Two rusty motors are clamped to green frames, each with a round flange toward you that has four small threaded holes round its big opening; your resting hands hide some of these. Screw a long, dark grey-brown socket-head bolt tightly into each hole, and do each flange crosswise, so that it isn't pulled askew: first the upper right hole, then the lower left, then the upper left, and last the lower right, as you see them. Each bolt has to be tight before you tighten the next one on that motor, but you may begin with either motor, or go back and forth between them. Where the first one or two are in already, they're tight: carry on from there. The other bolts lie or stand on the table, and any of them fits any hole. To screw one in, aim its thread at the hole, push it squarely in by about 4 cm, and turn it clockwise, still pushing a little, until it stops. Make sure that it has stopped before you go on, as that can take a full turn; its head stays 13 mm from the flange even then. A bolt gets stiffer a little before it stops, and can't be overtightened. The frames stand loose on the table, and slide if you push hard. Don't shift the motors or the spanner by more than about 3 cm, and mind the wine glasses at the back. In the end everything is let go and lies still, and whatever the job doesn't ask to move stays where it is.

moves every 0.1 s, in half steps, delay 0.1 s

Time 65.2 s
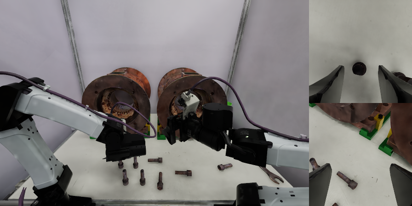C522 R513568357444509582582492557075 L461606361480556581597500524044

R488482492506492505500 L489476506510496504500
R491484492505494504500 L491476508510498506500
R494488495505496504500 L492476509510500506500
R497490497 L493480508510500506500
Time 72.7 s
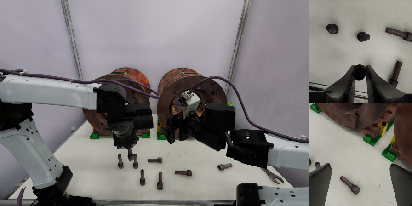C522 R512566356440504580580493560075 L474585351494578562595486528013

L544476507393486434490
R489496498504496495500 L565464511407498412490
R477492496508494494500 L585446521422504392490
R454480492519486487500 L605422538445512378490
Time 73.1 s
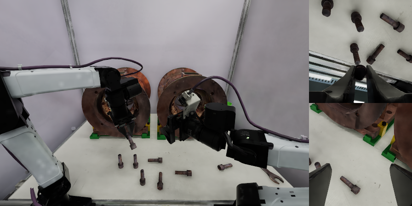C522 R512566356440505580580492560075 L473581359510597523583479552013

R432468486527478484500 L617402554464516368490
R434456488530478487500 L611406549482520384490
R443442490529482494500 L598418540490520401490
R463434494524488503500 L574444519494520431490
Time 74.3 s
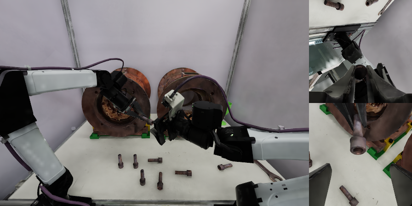C522 R500563354431501573570474566075 L488567371571571506556439556013

L511486491496506489490
L507490492497504495490
L502494494
L500496497
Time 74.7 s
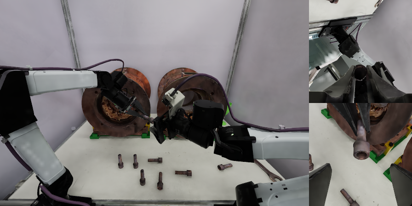C522 R500561354431500572570474567075 L490565370575567503554437555013

hold
hold
hold
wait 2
R493484505503498503500
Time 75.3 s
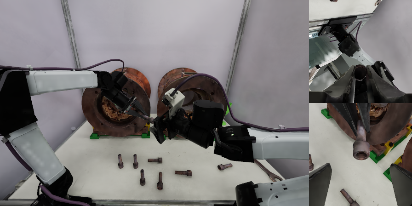C522 R500561354431500572570474567075 L490565370575566502555437555013

R486466509508496509500
R477466517508496509500
R471474528508496509500
R470488535508498507500
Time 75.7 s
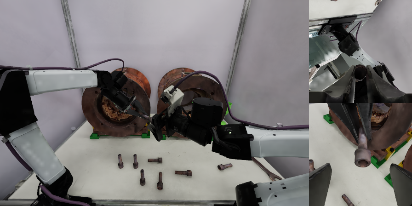C522 R497559355430497571569475568075 L490564369575567502555437555013

R472494539506498505500
R478492531506498505500
R485488524505500507500
R494498513502500504500
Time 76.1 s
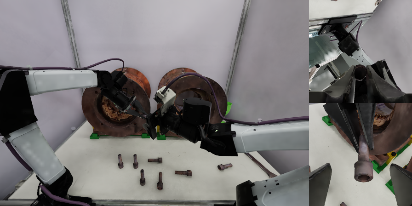C522 R493560359429497571569474568075 L490564369575567502555437555013

R503516508498502499500
R505518507
R506516505
R506516508
R506516508
R506516508498502499460
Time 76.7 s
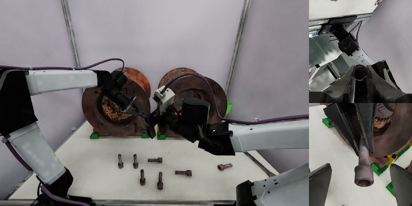C522 R492560360429496570569474568075 L490564369575567502555437555013

R506516505498502499460
R506516505498502499460
R503516503498502499464
R502516501497500497469
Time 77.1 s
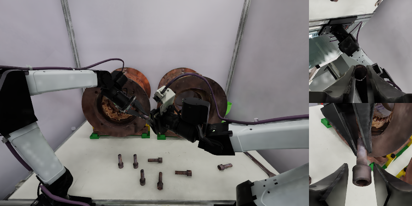C522 R493560361430496571570474567027 L490565369574567502555437555013

R500512500498500499480
R500510500497500497480
R501510498497500497480
R501510498
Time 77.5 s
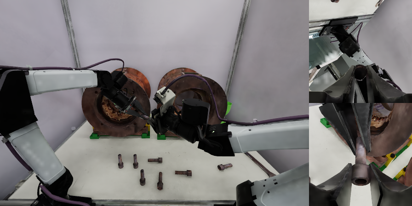C522 R493561361430496571570474567021 L490565370574567502555438555013

R501510498
R501510498
R501510498
R501510498
R501508498
R501508498
R501508498
R500508500
R502508501
R502508501
R500508500
R500506500
R500506500
R500506500
R501506498
R501506498
R502506501
hold
L502498501500500497537
L502498501500500497537
L500498500501500498532
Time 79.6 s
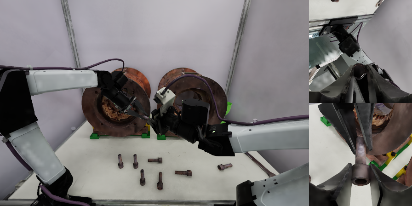C522 R493564361430501571569474568022 L490564370575566502554437556032

R496462502509500514490 L494506498
R490428505516500524490 L491512498499498507500
R490420505519500527490 L491512495499498507500
R490422505519500527490 L491512495498498506500
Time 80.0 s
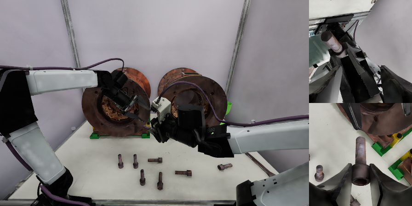C522 R494572360431511571566471569022 L491563370576564502553435555049

R490424505517500526490 L483506498498498506500
R493432505514500523490 L476502500498498506500
R499442502513500519490 L458502506498498509500
R503450497511500515490 L445498505501500511500
